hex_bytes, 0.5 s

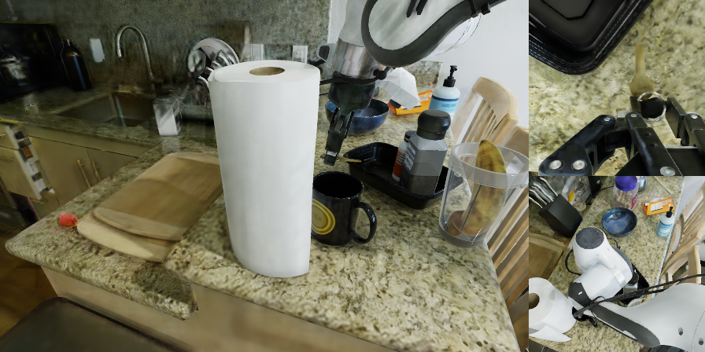R 130 293 549, -13 99 7, -36 2 -93, 30. Camera 373, -1 53 85, 100 2 0

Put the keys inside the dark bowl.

7D94BD77386E7CE8AEFF7
